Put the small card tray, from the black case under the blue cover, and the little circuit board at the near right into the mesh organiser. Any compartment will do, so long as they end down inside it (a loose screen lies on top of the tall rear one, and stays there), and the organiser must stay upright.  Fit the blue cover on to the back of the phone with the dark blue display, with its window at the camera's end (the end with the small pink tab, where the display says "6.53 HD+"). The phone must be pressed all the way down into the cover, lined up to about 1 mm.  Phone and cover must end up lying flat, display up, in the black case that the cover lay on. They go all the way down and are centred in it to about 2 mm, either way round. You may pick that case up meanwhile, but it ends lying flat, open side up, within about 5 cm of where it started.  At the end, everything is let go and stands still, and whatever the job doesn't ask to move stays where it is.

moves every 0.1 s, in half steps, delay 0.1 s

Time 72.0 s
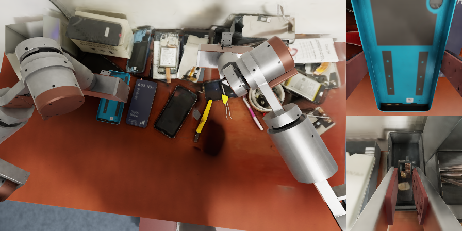C582 R532655323506579561599501490014e579600213 L446647280500600499598500480076e384595235

R500508503
R500506503
R500506500
R500506500
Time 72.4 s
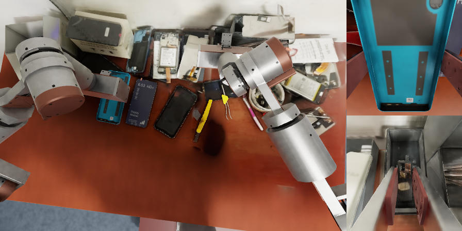C582 R532657323506579561599501490014e579600213 L446647280500600499598500480076e384595235

R502506501
R500506503
R499504502
R500504500
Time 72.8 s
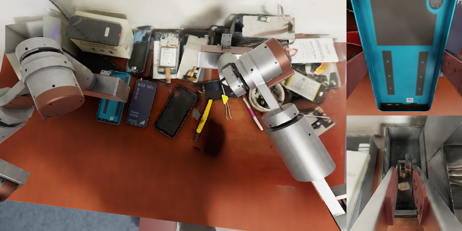C582 R532658324506579561599501490014e578600213 L446647280500600499598500480076e384595235

R500504500
R500506500
R499506502
R500504503
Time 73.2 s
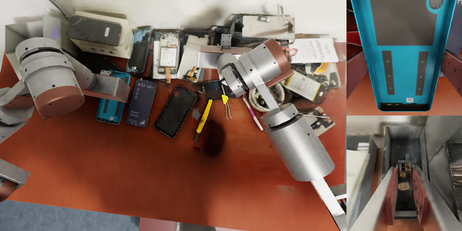C582 R532659324506579561599501490014e578600213 L446647280500600499598500480076e384595235

R502504501
R500504500
R500504500
hold
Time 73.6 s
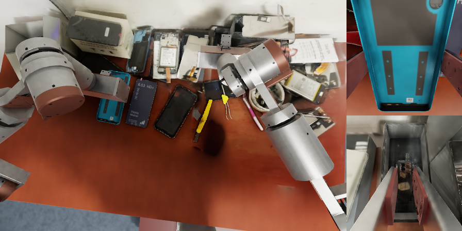C582 R532659324506579561599501490014e578600213 L446647280500600499598500480076e384595235

hold
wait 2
R500502500500500500514
hold
R500500500500500500496
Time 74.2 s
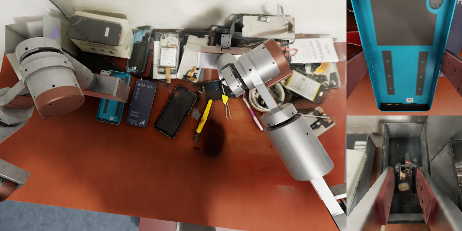C582 R532660324506579561599501490025e578600213 L446647280500600499598500480076e384595235

R500500500500500500491
hold
hold
hold
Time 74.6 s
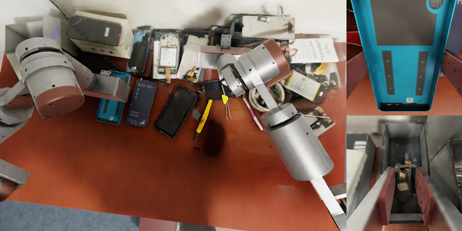C582 R532660324506579561599501490020e578600213 L446647280500600499598500480076e384595235

hold
R500492500
R498484499
R499478494
R499472492
R497460485
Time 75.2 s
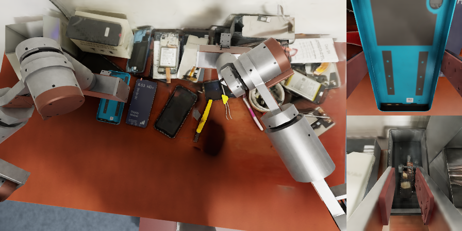C582 R531656323505579562599501490020e578600213 L446647280500600499598500480076e384595235

R496450479
R496448476
R496448476
R499470486
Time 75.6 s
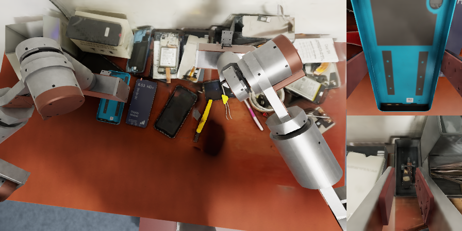C582 R530645319505579562599501490020e580601213 L446647280500600499598500480076e384595235

R501492496
hold
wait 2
R503500497e502498501
R509494489496502502500e509504502
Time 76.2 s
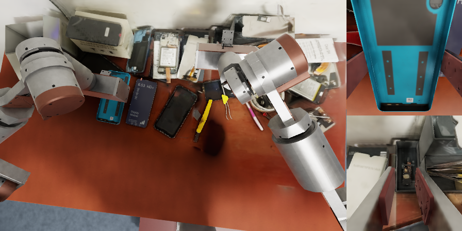C582 R530643318505579562599501490020e581601213 L446647280500600499598500480076e384595235

R516490477493504505500e518508499
R520486462492504509500e531518497
R529484449490504510500e541524494
R536482434487506510500e546524494
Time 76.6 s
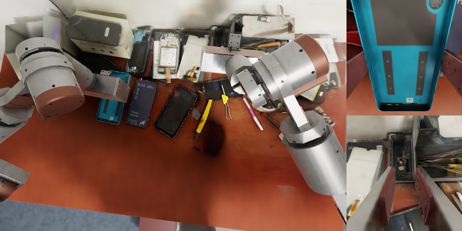C582 R533640311503582558599505488020e585604212 L446647280500600499598500480076e384595235

R541480420487504510500e554528490
R549480408487502507500e560530487
R553482396485500506500e559530484
R555484388485498503500e562530481
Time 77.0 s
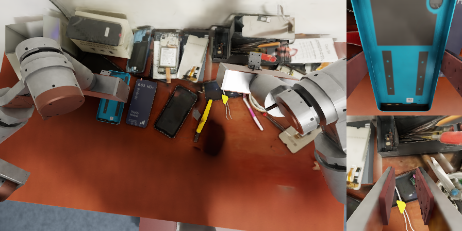C582 R542635293499587549598509485020e597610210 L446647280500600499598500480076e384595235

R560488381487496500500e562528478
R563492381487494497500e560526477
R564496382488494496500e557522477
R564498390491494492500e552520478
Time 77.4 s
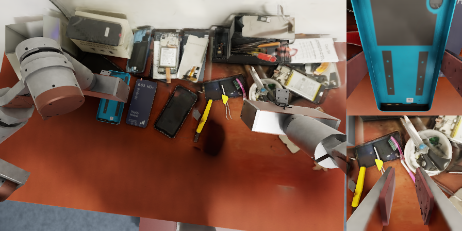C582 R554633268498591540599508487020e609615206 L446647280500600499598500480076e384595235

R558500403492494491500e543516478
R550500419493496492500e535512482
R536502439495498493500e526508487
R523502465e516504493
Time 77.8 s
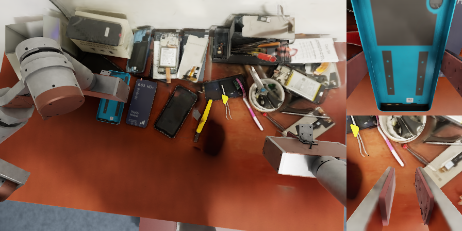C582 R565632249502594535600502491020e617618202 L446647280500600499598500480076e384595235

R509500486e508502496
hold
hold
hold
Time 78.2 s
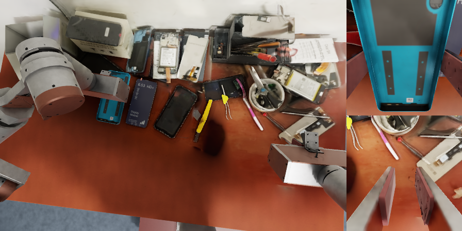C582 R567633246503594535600501491020e619619201 L446647280500600499598500480076e385596235

hold
L513506503502504501500e513506500
L544518512502510501500e549518503
L587530519504516501500e593532506
L623536517506520502500e628538501
L645536509506526505500e652534494
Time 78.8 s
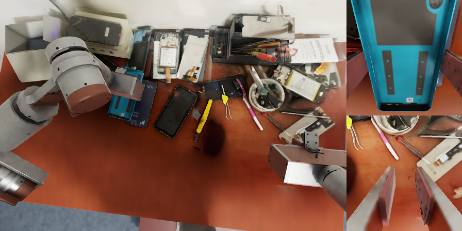C582 R567633246503594535600501491020e619619201 L458651284498600502596502472076e398599236

L649528500505528507500e659526485
L638518488505526507500e646516479
L613508484505522504500e614506477
L571502488503514503500e571502483
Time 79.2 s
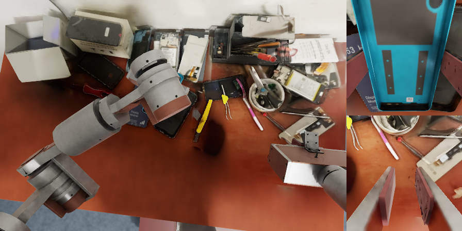C582 R567633246503594535600501491020e619619201 L487657284495600507588508454076e426604233

L528500494e529500493
L505500497
hold
hold
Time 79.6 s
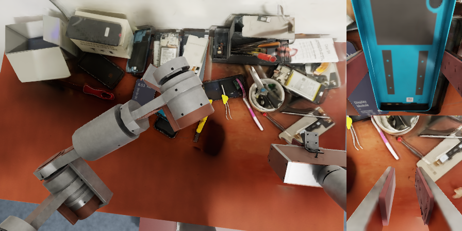C582 R567633246503594535600501491020e619619201 L493657283494599508586509450076e434605231

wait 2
L502508478e504516485
L505516440e508548455
L503518430e509554448
L502512460e505528471
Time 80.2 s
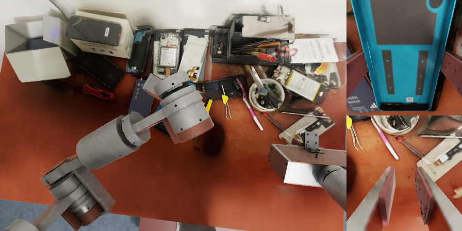C582 R567633246503594535600501491020e619619201 L493659275494599509586510450076e434609226

L500504490
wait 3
L500502500
L500504500
L500504500
L500506500e490494510
Le487492513
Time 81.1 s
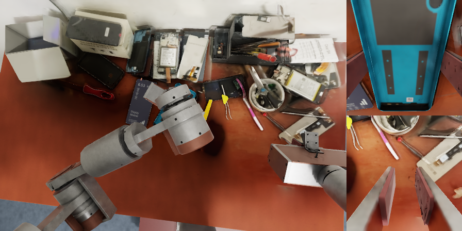C582 R567633246503594535600501491020e619619201 L493661272494600508586509450076e435612223

hold
L500502500
L500504500
L500504500
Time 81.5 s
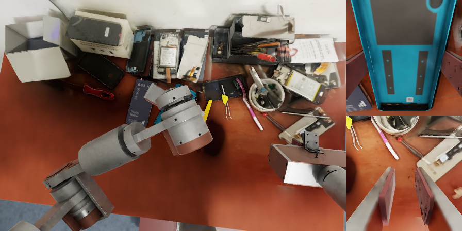C582 R567633246503594535600501491020e619619201 L493661272494599508586509450076e433612224

L500506500
L500506500
L500504500
L500500500
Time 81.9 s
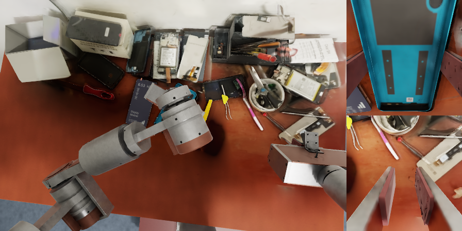C582 R567633246503594535600501491020e619619201 L494662272494599508586509450076e433612224

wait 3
L501500496
L502500491
L502500491
L503498493
L502498494
L502500494
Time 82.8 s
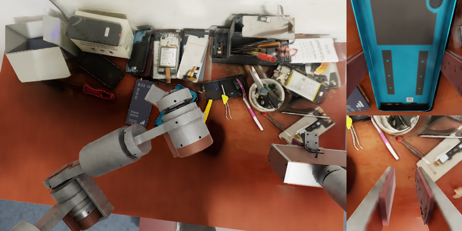C582 R567633246503594535600501491020e619619201 L494662271494599509586510451076e433612224

L502500494
L502500494
L501498496
L501498496
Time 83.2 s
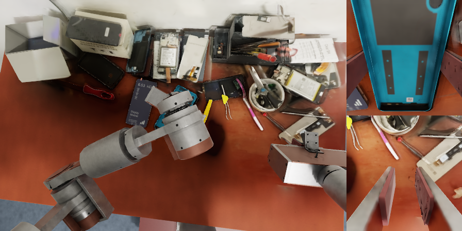C582 R567633246503594535600501491020e619619201 L494662270494599509586510451076e433613223

L502498494
L502500494
L502500494
L502498494
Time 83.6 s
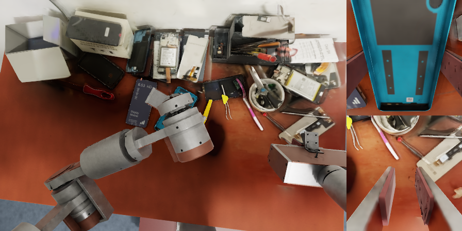C582 R567633246503594535600501491020e619619201 L494661269494599508586509450076e433613223

L501498496e493498505
L501500496e493498505
L500500497
hold
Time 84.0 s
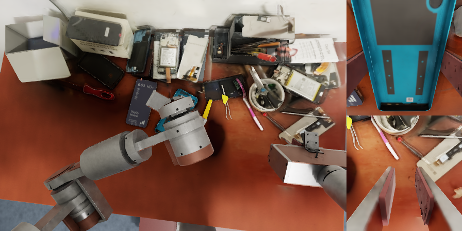C582 R567633246503594535600501491020e619619201 L495662267494599508586509451076e433613223

hold
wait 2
L501498498500500500514
L500500500500500500508
hold
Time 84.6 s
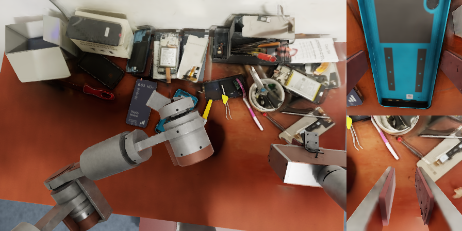C582 R567633246503594535600501491020e619619201 L495662267494599508586509450082e433613223

hold
hold
hold
L500482500
L500464500
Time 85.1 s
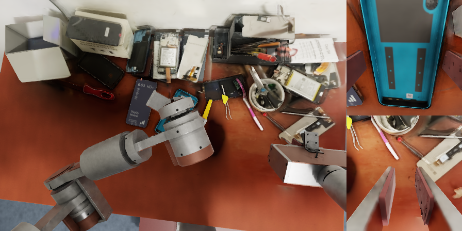C582 R567633246503594535600501491020e619619201 L495661267494599508586509450084e433613223

L500452500491500492500
L503448500482500488500
L503468500489500491500
L502490501e492492509
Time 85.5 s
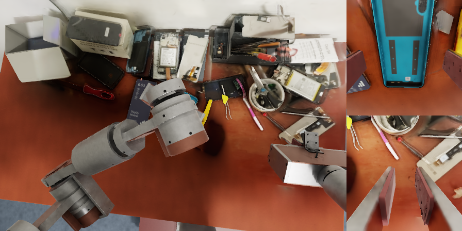C582 R567633246503594535600501491020e619619201 L495652267499600501587501450084e434610226

Le492494507
hold
hold
hold
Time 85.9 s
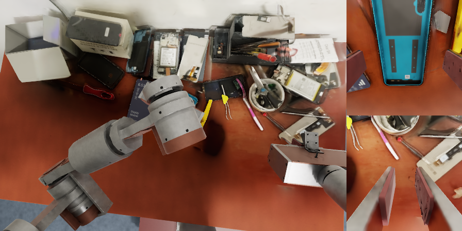C582 R567633246503594535600501491020e619619201 L495652267500600500587500450084e431609227

L484508507499496502500e482498506
L440526526499484502500e437498514
L391540546500470500500e388496520
L363542554500462500500e363490520
L368532548500466500500e372482515
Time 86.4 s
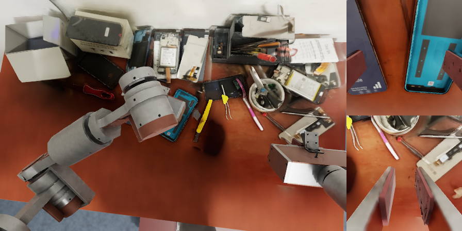C582 R567633246503594535600501491020e619619201 L479658273499600499593500464084e418609230

L409518529502478501500e411482508
L460506511502490501500e463492504
L493500502
hold
